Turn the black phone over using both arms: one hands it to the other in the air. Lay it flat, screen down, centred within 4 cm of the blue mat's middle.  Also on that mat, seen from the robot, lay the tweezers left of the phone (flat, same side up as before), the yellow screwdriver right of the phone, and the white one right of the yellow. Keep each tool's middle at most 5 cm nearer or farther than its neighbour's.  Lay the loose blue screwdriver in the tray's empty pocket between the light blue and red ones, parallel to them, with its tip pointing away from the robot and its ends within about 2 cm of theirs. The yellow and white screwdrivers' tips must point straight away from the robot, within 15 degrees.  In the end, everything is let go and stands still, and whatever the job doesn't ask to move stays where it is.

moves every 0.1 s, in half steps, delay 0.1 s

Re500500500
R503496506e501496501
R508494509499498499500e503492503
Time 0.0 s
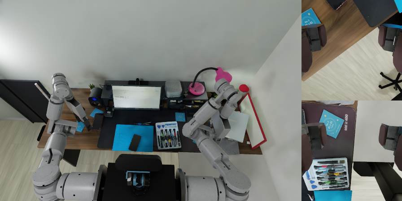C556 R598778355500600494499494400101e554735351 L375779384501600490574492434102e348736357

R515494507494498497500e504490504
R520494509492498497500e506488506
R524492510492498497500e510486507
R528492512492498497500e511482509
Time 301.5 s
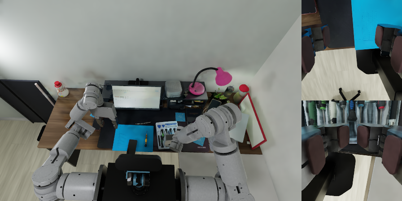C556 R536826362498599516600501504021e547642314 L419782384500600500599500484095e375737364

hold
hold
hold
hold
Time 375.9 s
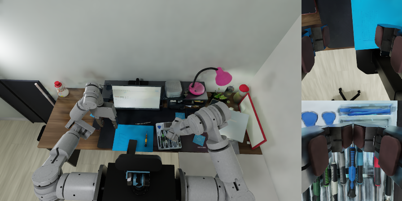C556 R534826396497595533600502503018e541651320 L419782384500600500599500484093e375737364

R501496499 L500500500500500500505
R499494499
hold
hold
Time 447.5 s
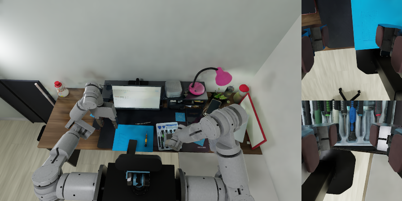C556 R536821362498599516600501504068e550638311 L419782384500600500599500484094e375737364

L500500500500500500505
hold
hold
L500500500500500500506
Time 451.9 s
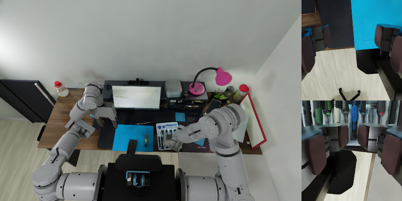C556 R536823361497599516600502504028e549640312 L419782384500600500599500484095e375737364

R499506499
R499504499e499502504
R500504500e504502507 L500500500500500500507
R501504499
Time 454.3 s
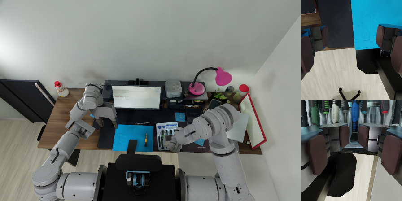C556 R535827361498599517600501503027e545643313 L419782384500600500599500484096e375737364

hold
L500500500500500500505
hold
hold
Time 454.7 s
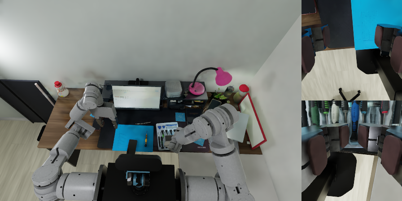C556 R535827361498599517600501503027e545643313 L419782384500600500599500484093e375737364

L500500500500500500505
hold
hold
hold
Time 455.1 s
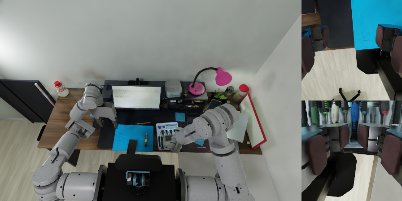C556 R535827361498599517600501503027e545643313 L419782384500600500599500484096e375737364

hold
hold
hold
hold
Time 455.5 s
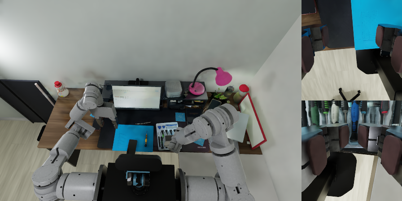C556 R535827361498599517600501503027e545643313 L419782384500600500599500484094e375737364

L500500500500500500505
hold
hold
L500500500500500500506
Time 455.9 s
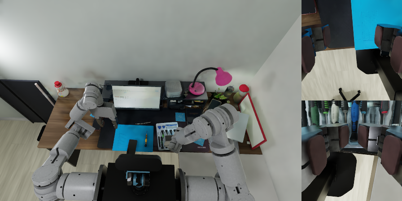C556 R535827361498599517600501503027e545643313 L419782384500600500599500484095e375737364

hold
hold
L500500500500500500507
hold
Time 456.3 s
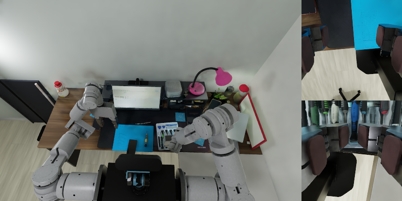C556 R535827361498599517600501503027e545643313 L419782384500600500599500484096e375737364

hold
L500500500500500500506
hold
hold
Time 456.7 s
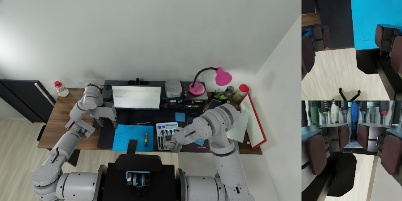C556 R535827361498599517600501503027e545643313 L419782384500600500599500484094e375737364

hold
hold
hold
hold
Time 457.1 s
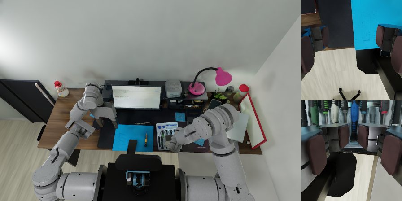C556 R535827361498599517600501503027e545643313 L419782384500600500599500484097e375737364

hold
hold
hold
hold
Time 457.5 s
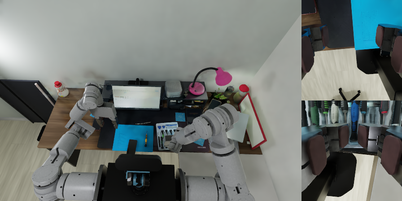C556 R535827361498599517600501503027e545643313 L419782384500600500599500484094e375737364

L500500500500500500505
hold
hold
L500500500500500500506
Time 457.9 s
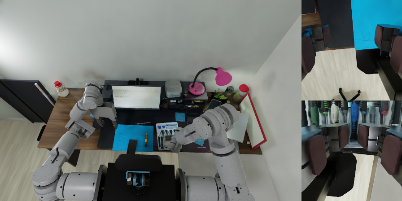C556 R535827361498599517600501503027e545643313 L419782384500600500599500484095e375737364

hold
R503500500
L500500500500500500507
R503500500
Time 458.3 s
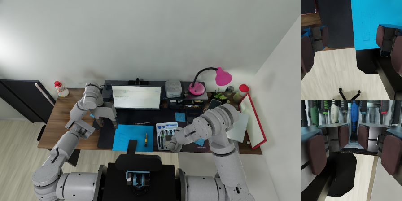C556 R535827362498599517600501503027e545643313 L419782384500600500599500484096e375737364

hold
R503502500 L500500500500500500505
R500502500
R500504500
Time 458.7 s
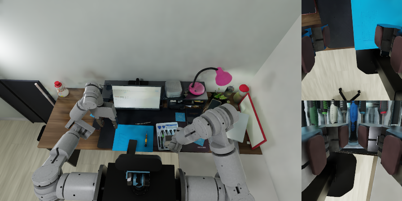C556 R536827362498599517600501503026e544643313 L419782384500600500599500484093e375737364

hold
hold
R500502500
R500504500
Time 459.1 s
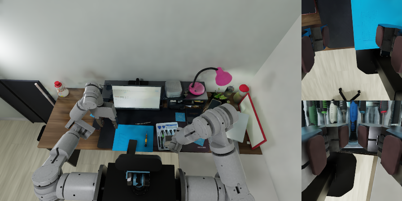C556 R536828361498599517600501503027e544643314 L419782384500600500599500484096e375737364

R500504500
R500504500 L500500500500500500505
hold
R501502499
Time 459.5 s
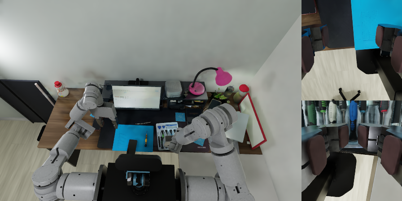C556 R536828361498599517600501503027e544644314 L419782384500600500599500484094e375737364

R500502500 L500500500500500500505
R500504500
R501504499
L500500500500500500507
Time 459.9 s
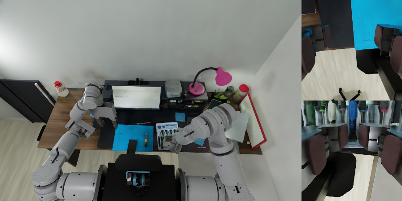C556 R536829361498599517600501503028e543644314 L419782384500600500599500484094e375737364

R500502500
R500504500
L500500500500500500506
hold
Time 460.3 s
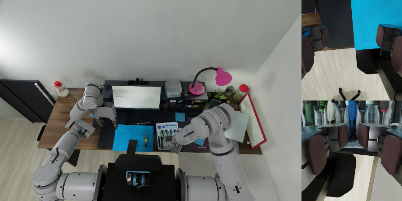C556 R536829361498599517600501503028e543644314 L419782384500600500599500484096e375737364

hold
hold
hold
R500498500
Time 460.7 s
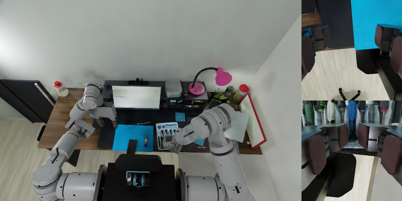C556 R536829361498599517600501503028e543644314 L419782384500600500599500484094e375737364

R500496500
hold
hold
hold
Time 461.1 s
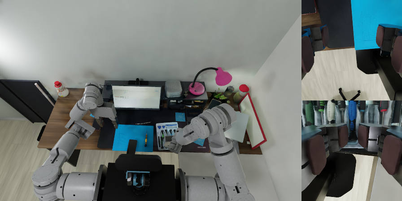C556 R536829361498599517600501503028e543644314 L419782384500600500599500484097e375737364

hold
L500500500500500500505
hold
hold
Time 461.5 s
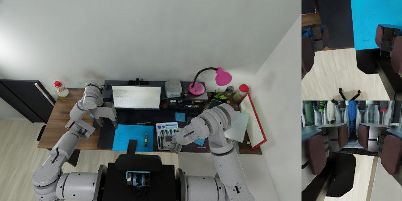C556 R536829361498599517600501503028e543644314 L419782384500600500599500484094e375737364

L500500500500500500506
hold
hold
L500500500500500500507
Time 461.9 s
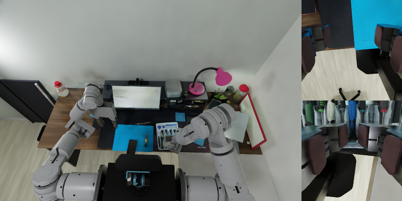C556 R536829361498599517600501503028e543644314 L419782384500600500599500484095e375737364

hold
hold
L500500500500500500505
hold
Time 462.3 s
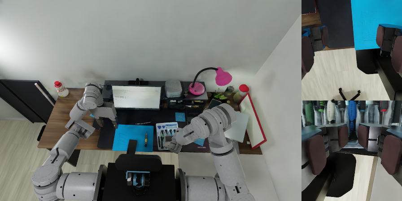C556 R536829361498599517600501503028e543644314 L419782384500600500599500484095e375737364

hold
L500500500500500500505
hold
hold
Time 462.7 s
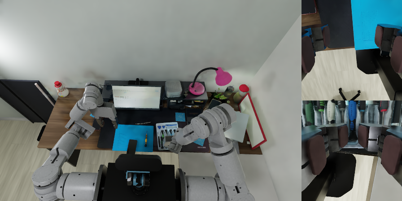C556 R536829361498599517600501503028e543644314 L419782384500600500599500484095e375737364

hold
hold
hold
hold
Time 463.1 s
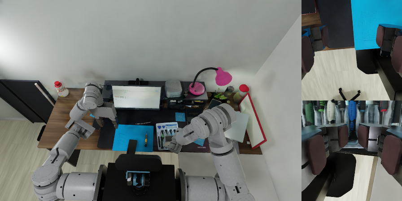C556 R536829361498599517600501503028e543644314 L419782384500600500599500484097e375737364

hold
L500500500500500500505
hold
hold
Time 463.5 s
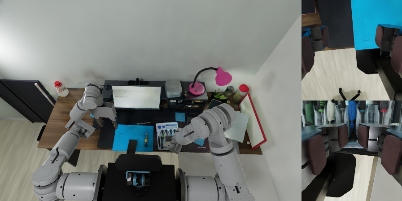C556 R536829361498599517600501503028e543644314 L419782384500600500599500484093e375737364

L500500500500500500506
hold
hold
L500500500500500500507
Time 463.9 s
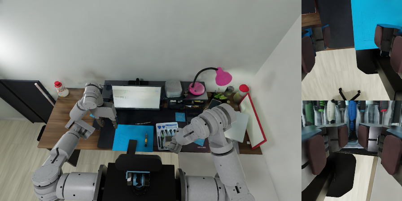C556 R536829361498599517600501503028e543644314 L419782384500600500599500484094e375737364

hold
hold
L500500500500500500505
hold
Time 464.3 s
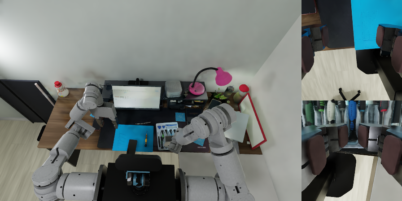C556 R536829361498599517600501503028e543644314 L419782384500600500599500484095e375737364

hold
L500500500500500500505
hold
hold
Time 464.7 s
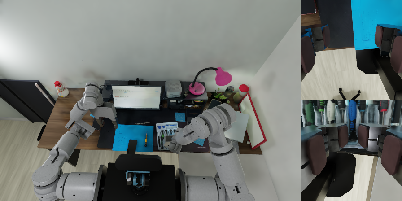C556 R536829361498599517600501503028e543644314 L419782384500600500599500484094e375737364

hold
hold
hold
R499500499
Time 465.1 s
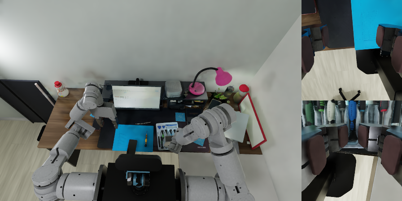C556 R536829361498599517600501503028e543644314 L419782384500600500599500484097e375737364

R499502499
L500500500500500500505
hold
R500502500
